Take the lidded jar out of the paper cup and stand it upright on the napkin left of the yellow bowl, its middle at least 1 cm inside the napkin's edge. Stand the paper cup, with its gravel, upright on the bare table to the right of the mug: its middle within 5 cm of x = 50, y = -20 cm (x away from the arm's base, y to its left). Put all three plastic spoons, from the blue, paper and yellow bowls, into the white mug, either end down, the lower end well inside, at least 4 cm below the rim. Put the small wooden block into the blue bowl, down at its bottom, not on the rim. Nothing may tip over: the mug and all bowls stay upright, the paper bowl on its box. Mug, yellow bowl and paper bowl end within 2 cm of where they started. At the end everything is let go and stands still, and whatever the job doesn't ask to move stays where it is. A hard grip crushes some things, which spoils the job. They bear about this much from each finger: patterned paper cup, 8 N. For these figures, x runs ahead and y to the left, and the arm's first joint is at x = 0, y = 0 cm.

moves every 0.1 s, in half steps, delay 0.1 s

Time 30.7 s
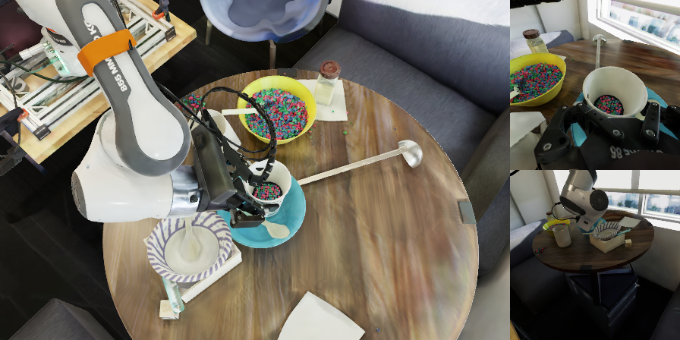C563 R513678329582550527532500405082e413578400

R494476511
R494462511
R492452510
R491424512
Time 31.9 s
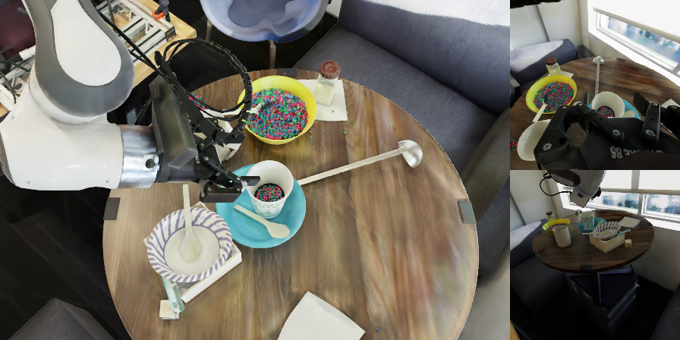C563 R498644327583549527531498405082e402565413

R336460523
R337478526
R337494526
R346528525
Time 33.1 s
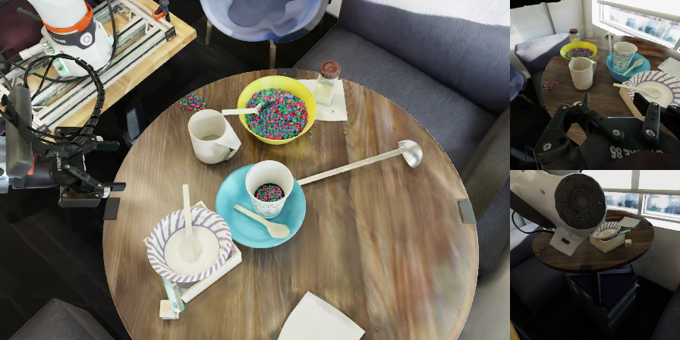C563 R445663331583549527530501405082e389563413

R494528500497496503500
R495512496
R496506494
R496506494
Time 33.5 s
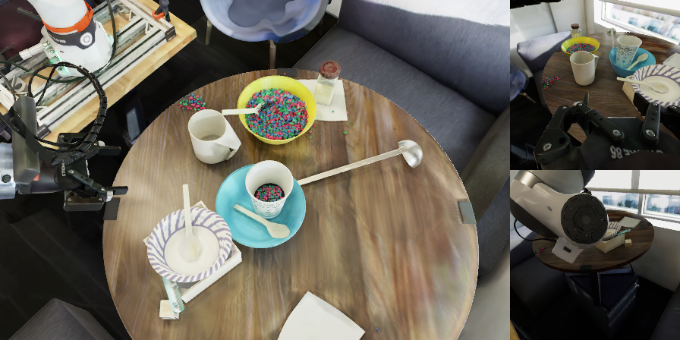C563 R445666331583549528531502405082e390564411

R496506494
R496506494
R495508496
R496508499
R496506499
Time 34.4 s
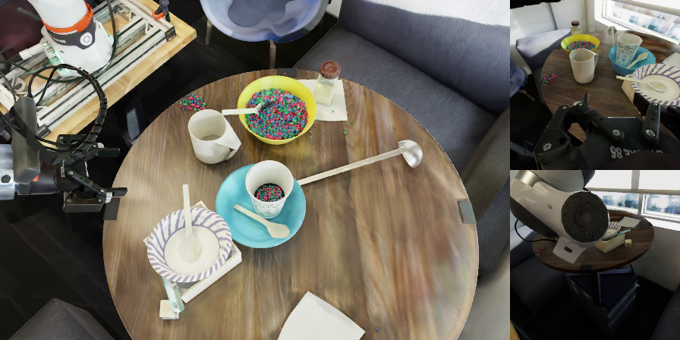C563 R444666331582550527532500405082e390564411

R500490500
R500478500
R513464498
R525450501
R557456502
R583466500
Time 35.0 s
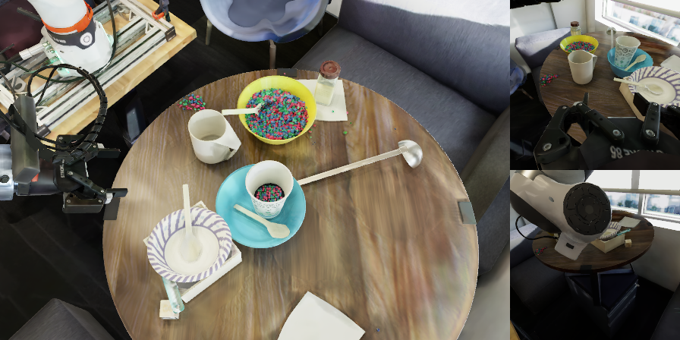C563 R446664329582551527532499405082e390564412

R618486496
R648504490
R665522485505504498500
R671536481505504498500
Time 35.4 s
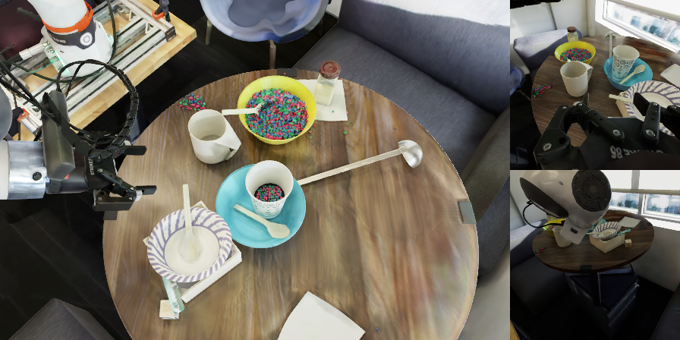C563 R465662329581551528534498406082e394565411

R668542476507506498500
R668544472507506498500
R651536472506506500500
R636530471506506500500
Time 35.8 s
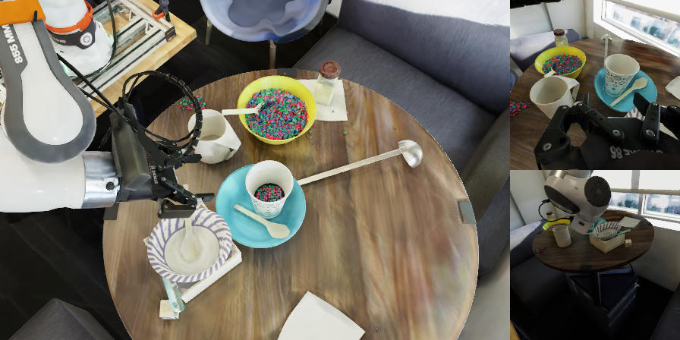C563 R489668328581551529534498406082e402569406

R603520474506506500500
R577512477505506498500
R545504482505506498500
R526500486505506498500
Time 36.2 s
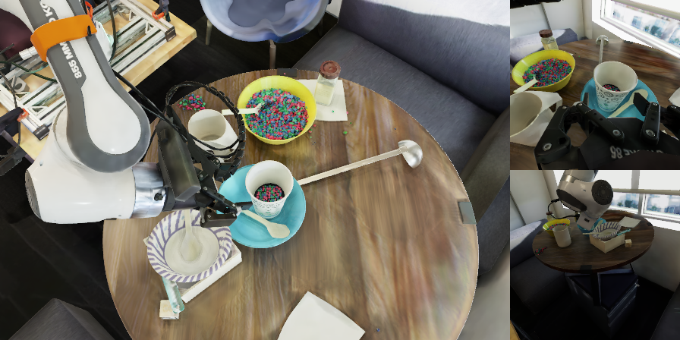C563 R501671326581551529535498406082e408574402

R514496490507508498500
R513494494506508500500
R510494495506506500500
R510496495504506499500
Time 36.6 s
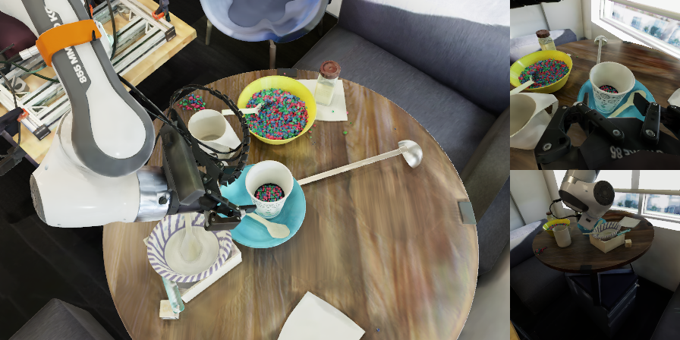C563 R502671325581551529534499406082e409575401

R510496497504506499500
R507500498
R504502499
hold
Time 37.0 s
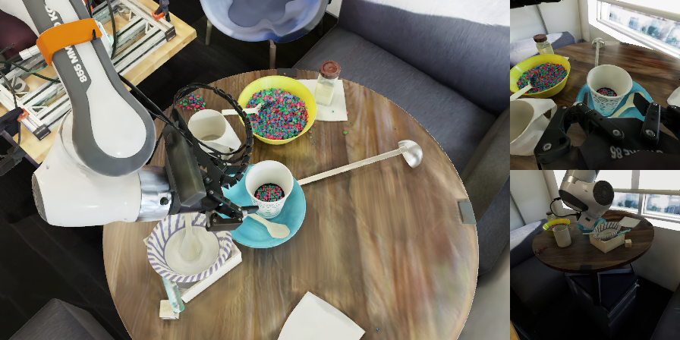C563 R503670325582550528532500405082e409575401

hold
hold
hold
hold
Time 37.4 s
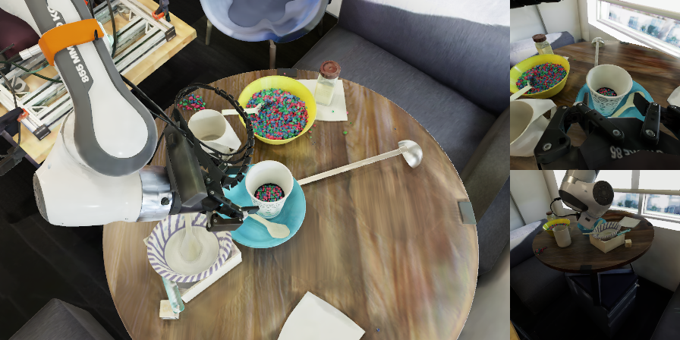C563 R503671324582550527531501405082e409575401

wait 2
R505508504500498500507
R512516507500498500507
R520522509500498500505
R526526510
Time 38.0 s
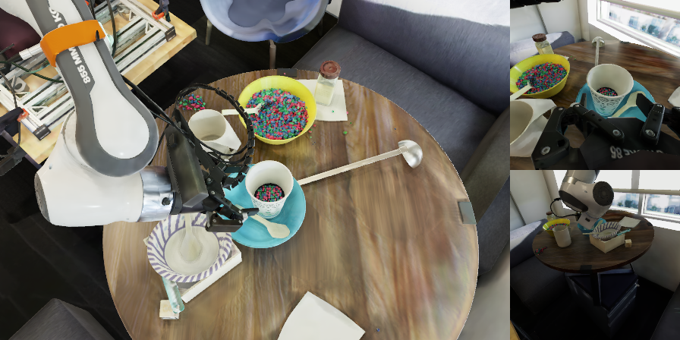C563 R504672325582550528532501405089e410575401

R527524508
R528520506
R528516506
R526514505
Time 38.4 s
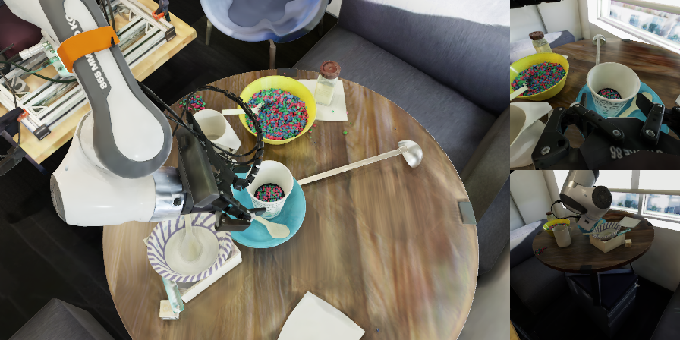C563 R507675327581551528532502405089e412577400

R526512505
R526514505
R524512504
R522512504
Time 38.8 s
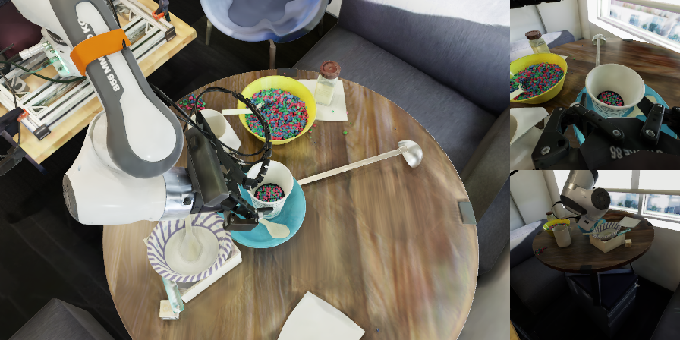C563 R511677328581551528532502405089e414578400

R516508502
R511504500
R506502500
R504500499
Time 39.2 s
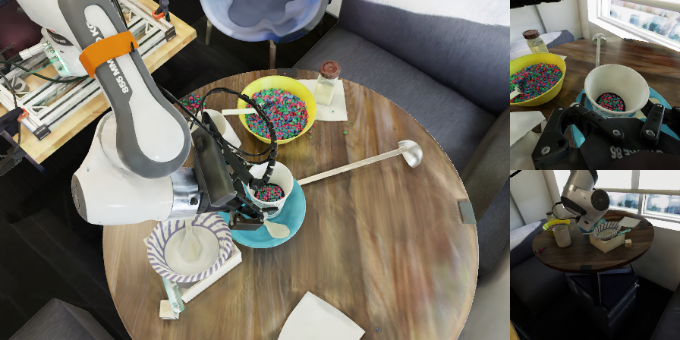C563 R512678328581551528532502405089e414579399

hold
hold
hold
hold
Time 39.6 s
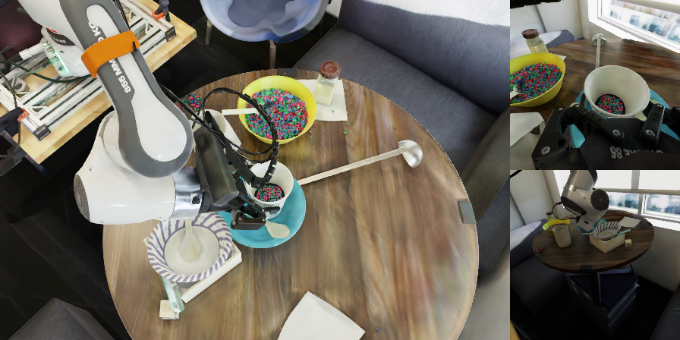C563 R513678328582551528532501405089e415579399

R496498499
hold
hold
hold
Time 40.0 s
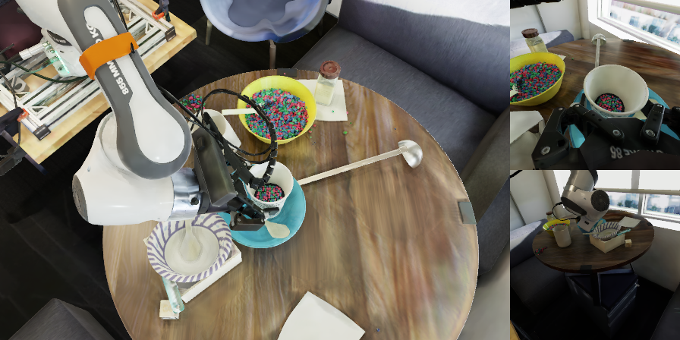C563 R513678328582550528532500405089e414579399

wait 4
R501498503500500500492
R502498501500500500492
R502498501500500500494
hold
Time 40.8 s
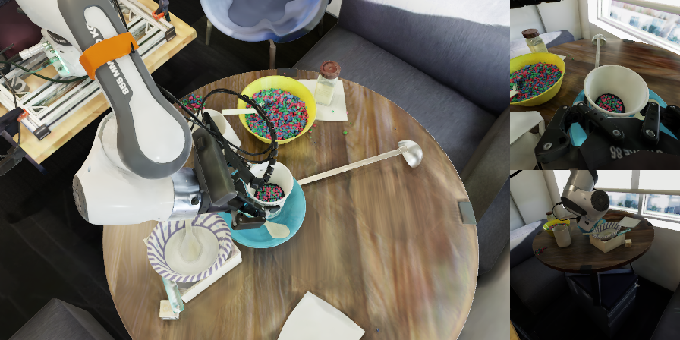C563 R513678328582550528532500405080e414579399

R502492501
R502484501
R501476503
R501468504
R498458506
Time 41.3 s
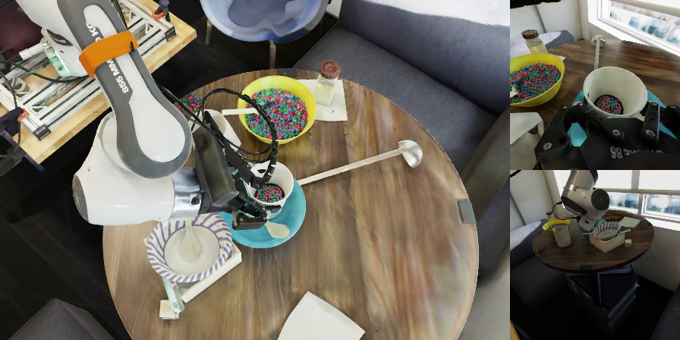C563 R513677327582550528532500405081e414579399

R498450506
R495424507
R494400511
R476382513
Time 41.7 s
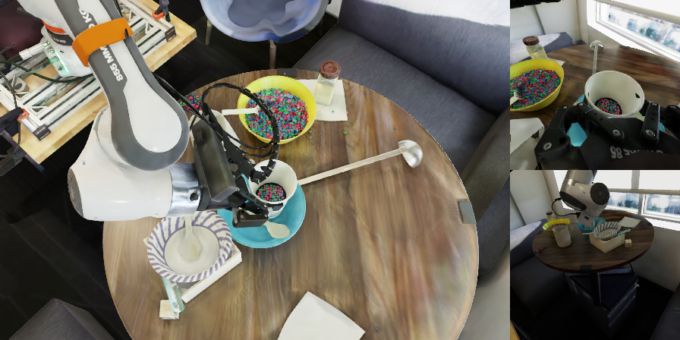C563 R514669326583549526531498405081e412576402

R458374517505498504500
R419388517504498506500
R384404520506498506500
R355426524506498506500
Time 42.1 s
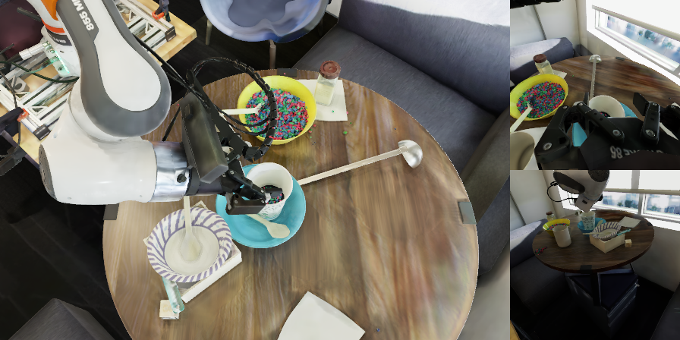C563 R509651325583549526532496405081e407570407

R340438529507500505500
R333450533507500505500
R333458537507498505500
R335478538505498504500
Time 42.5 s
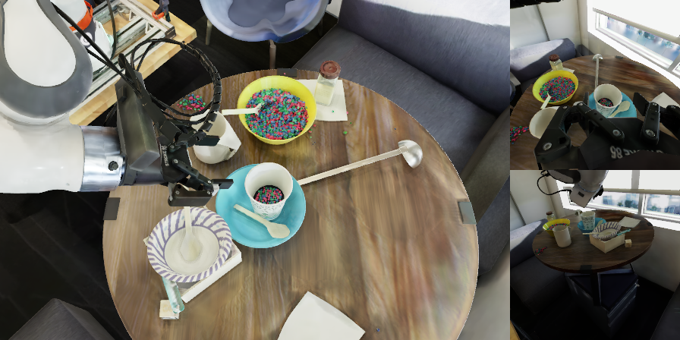C563 R487642325583549526530498405081e398564413

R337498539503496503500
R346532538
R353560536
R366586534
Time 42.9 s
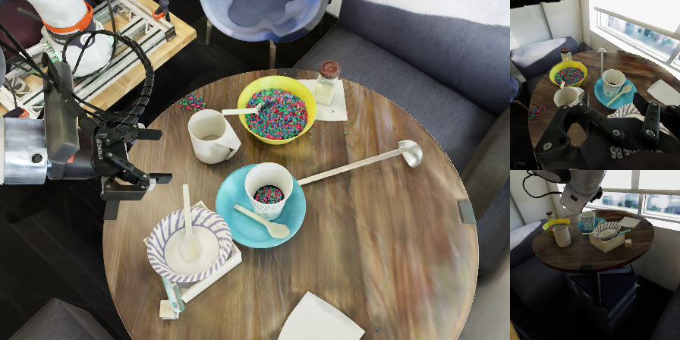C563 R467642326583549525530499405081e392561417

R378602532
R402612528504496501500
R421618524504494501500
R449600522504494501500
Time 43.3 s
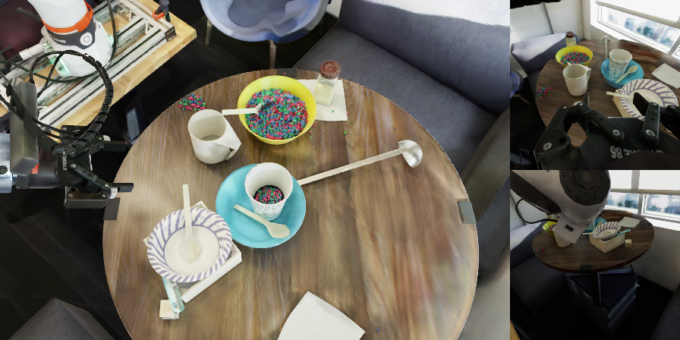C563 R448658328583550525529499404081e390562414

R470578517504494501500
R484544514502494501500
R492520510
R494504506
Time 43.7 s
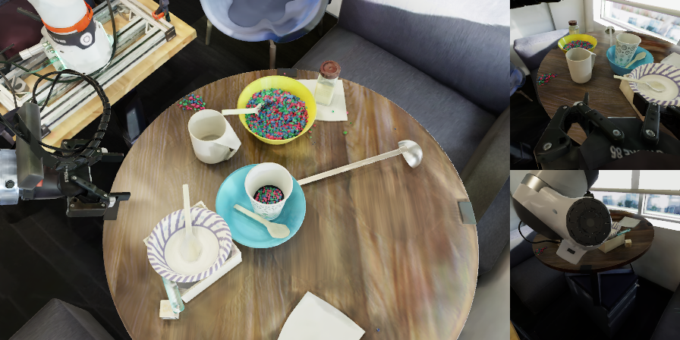C563 R445668329583550527531500405081e390565409

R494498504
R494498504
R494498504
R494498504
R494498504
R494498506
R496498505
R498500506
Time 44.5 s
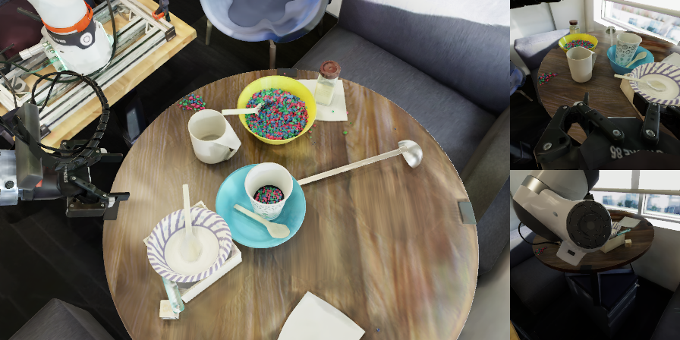C563 R445668329583549527531499405081e390565409

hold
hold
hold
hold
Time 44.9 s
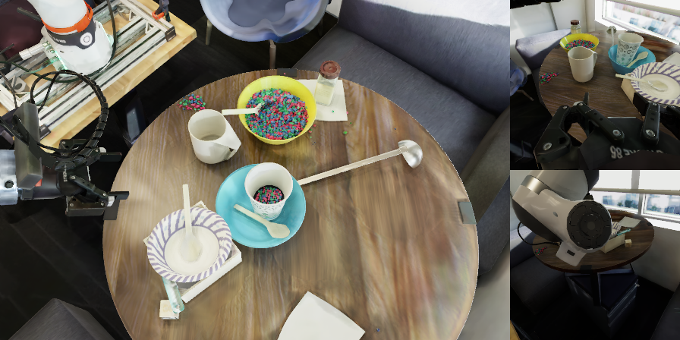C563 R444668330582549528532500405081e390565409

hold
R502488501
R501476498
R511462498501502503508
R522454497501502503508
R552468498503504503506
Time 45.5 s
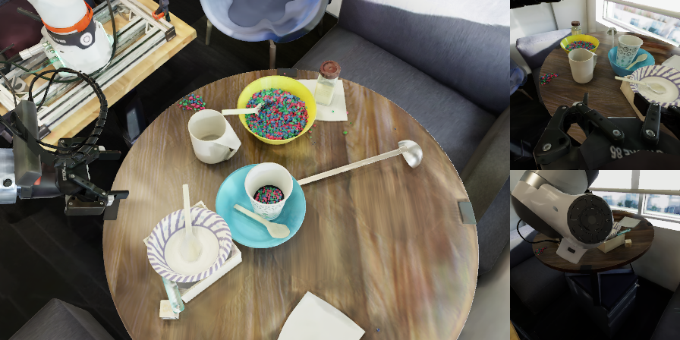C563 R446665329582550528533498406089e391564410

R576484496504506501500
R612510492504510501500
R640528483504514501500
R659540477503522503500
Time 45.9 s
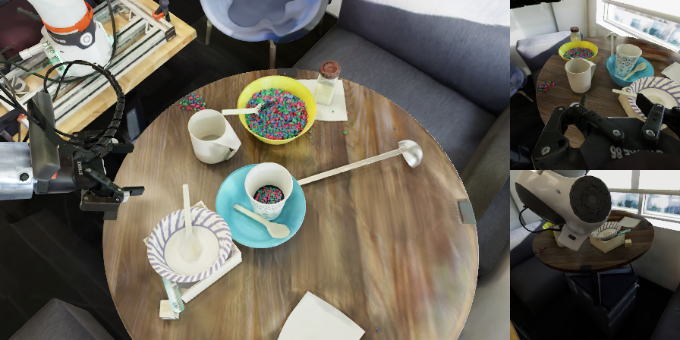C563 R458662330582549528533498406089e393564412

R667548473503530503500
R666552471504532501500
R661550471506530502500
R641548470506524502500
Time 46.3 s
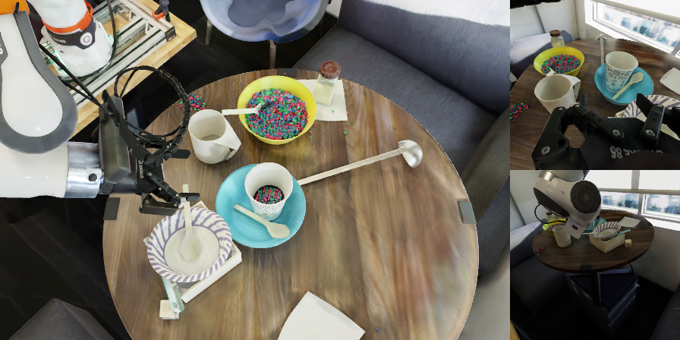C563 R484667329585550520524498403089e400566411

R627542467506520502500
R593536466504516501500
R568530465504514501500
R539522469504514501500
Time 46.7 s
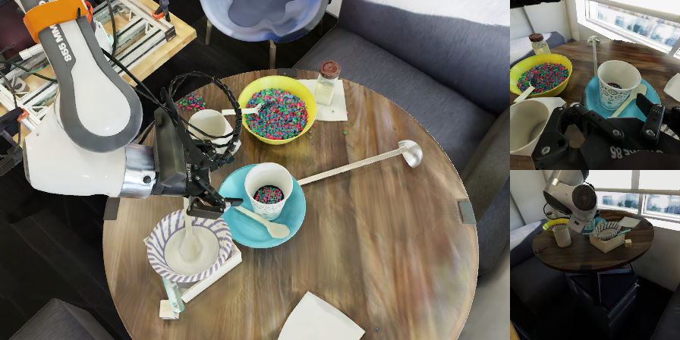C563 R500671328585550517520498402089e406569408

R521516471504512499500
R511512476504512499500
R508512479506512500500
R507512481506512502500
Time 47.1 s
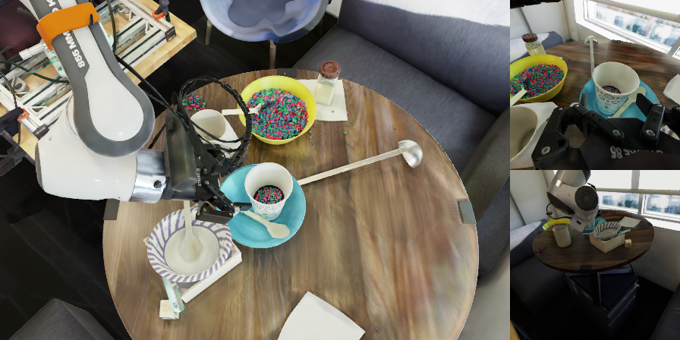C563 R502672327585550516520498402089e408570407

R506512483506512502500
R507512488504508501500
R505508491
R502504494
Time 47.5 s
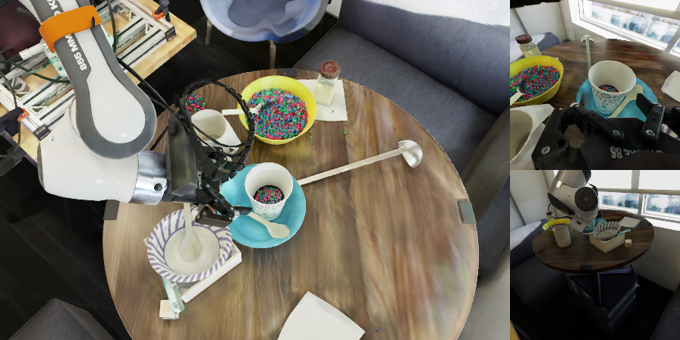C563 R502673325585550514516500401089e409571406

R499500496
hold
hold
hold
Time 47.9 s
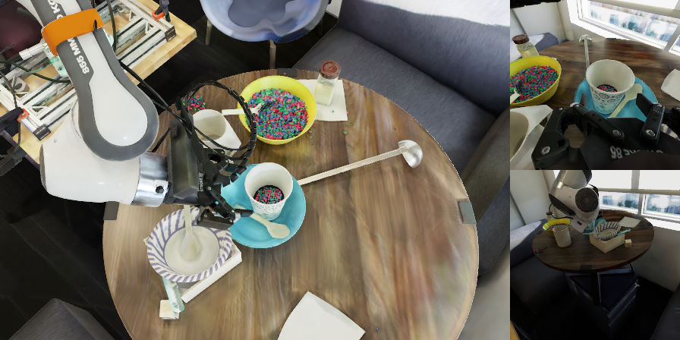C563 R503674324585550513515500401089e409571406

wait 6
R505506504
R512514507
R521520508
R525526507
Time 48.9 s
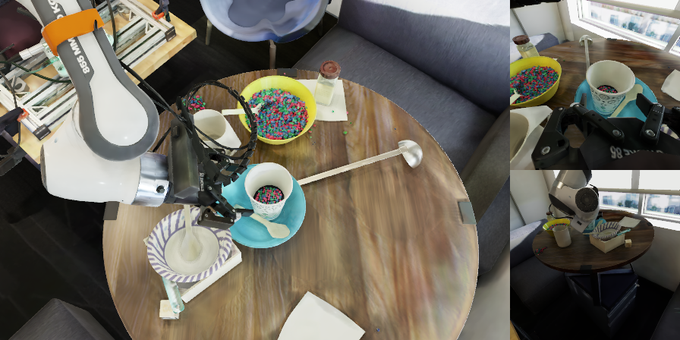C563 R503674325585550514515501401089e409572406

R528528504
R530526500
R531524496
R531524496
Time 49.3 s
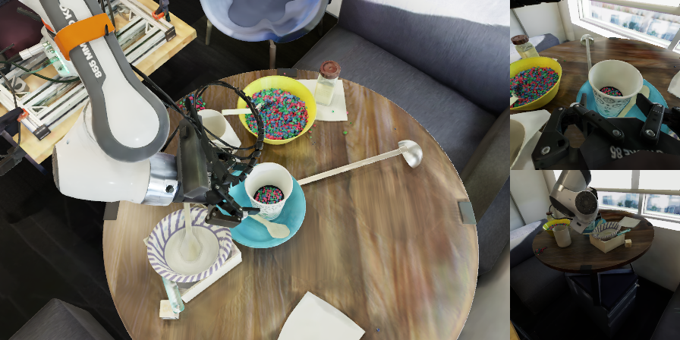C563 R507677327585550514515502401089e410573405

R531524496
R531524496
R529522496
R527520495
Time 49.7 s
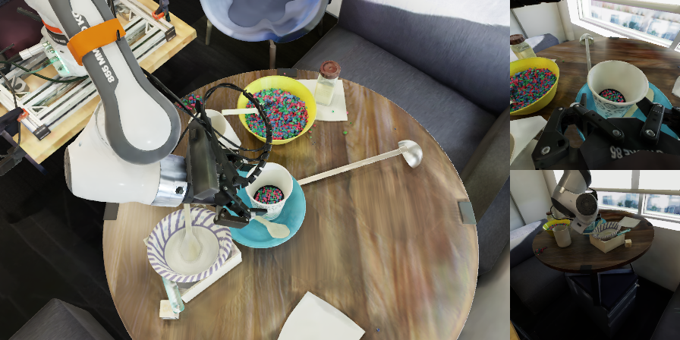C563 R510679327585550514515502401089e412574404

R521516495
R515512495
R510510495
R506510494
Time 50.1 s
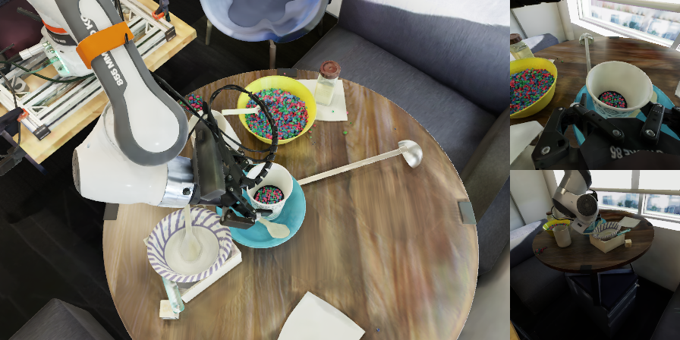C563 R512680327585550514515502401089e413575403

R506508494
R506510494
R506508496
R505508498
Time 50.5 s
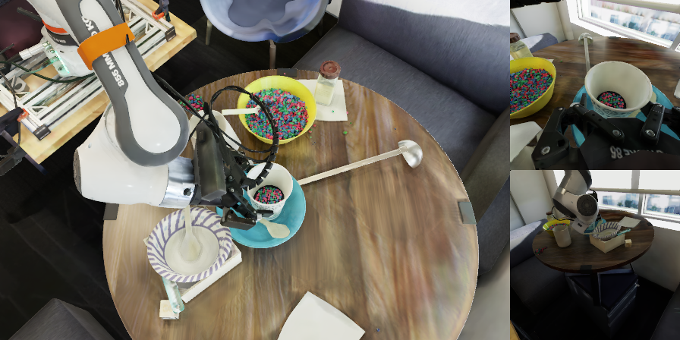C563 R513680327585550514515501401089e414576403

R501504498
hold
hold
hold
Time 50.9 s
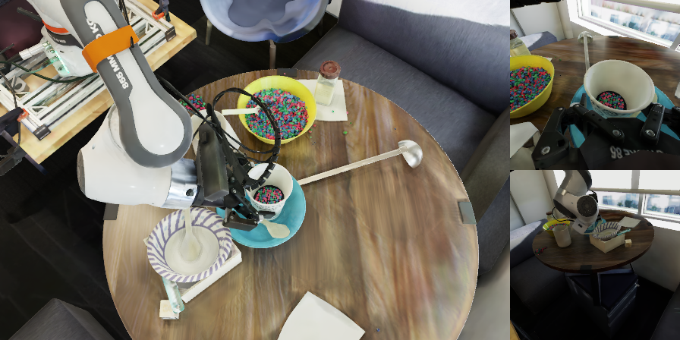C563 R513681326585550513515500401089e414576403

hold
hold
R501498504
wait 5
R499498502501500498490
R499498502501500498490
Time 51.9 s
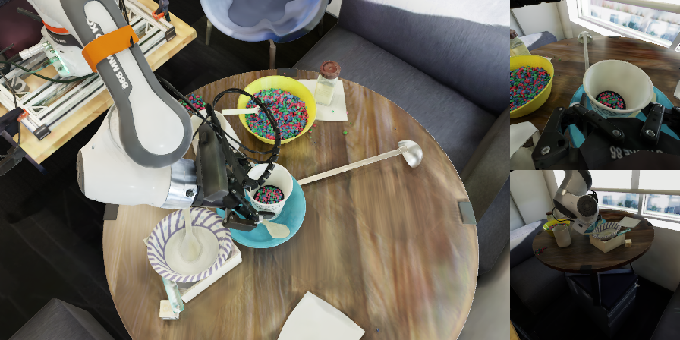C563 R513681326585550513515500401086e414576403

R497498501500500500492
hold
R497492503
R497488503
R497480503
R497472503
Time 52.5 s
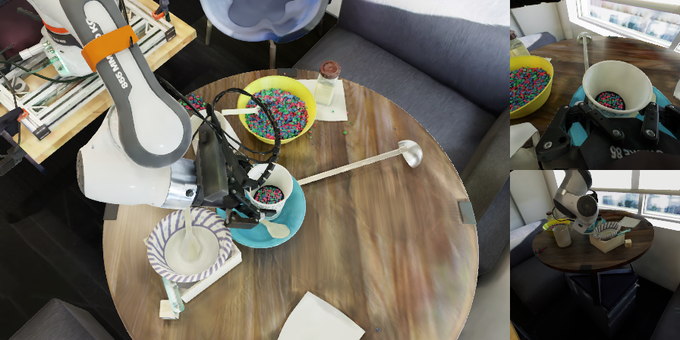C563 R513680326586550513515500401078e414576403

R497468503
R496464505
R495468507
R495470509
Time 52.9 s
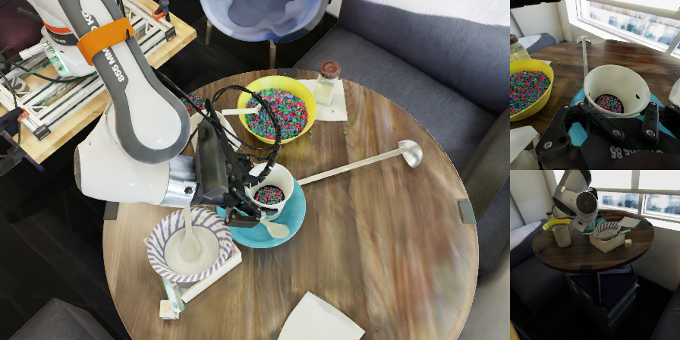C563 R514677325586549512515498401078e414575404

R492478510
R491484512505500504500
R491490512505500504500
R491494512505498504500
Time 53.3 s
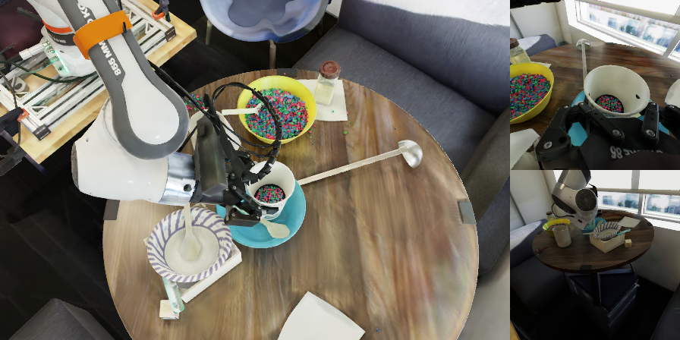C563 R514675325587549511514498401078e413574404

R491494512505498504500
R491492512505498504500
R494492511
R497492509
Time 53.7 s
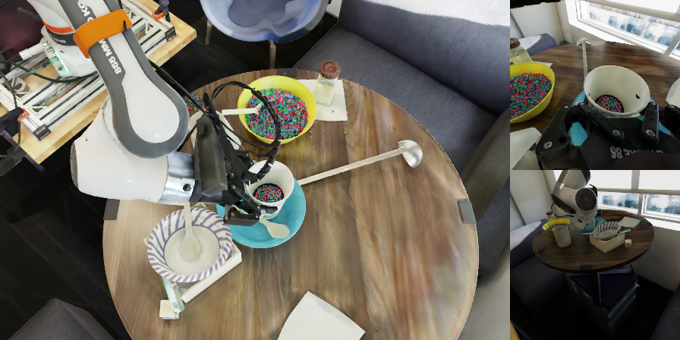C563 R513675326586550512515499401078e413574405

R498494506
R499498504
hold
hold
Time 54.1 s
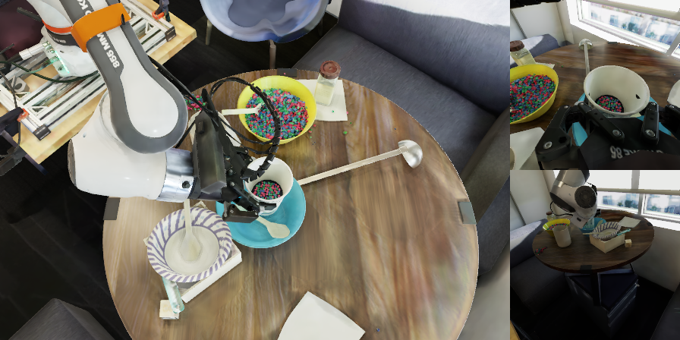C563 R513674327586550513515500401078e412573406

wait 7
R501494498
R501486498
R501466498
R501444498
R498424499
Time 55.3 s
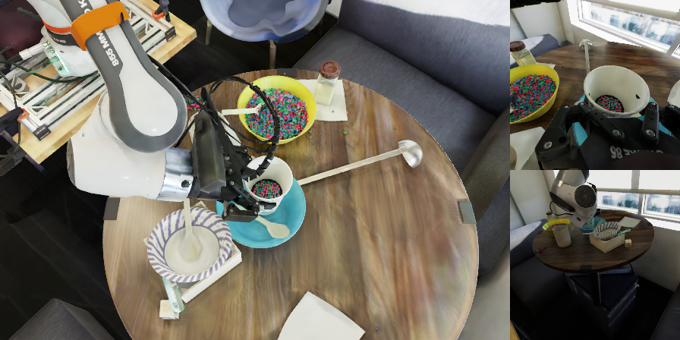C563 R512671327585550514516500401078e411572407

R494412500
R476416502
R457424506
R430440511
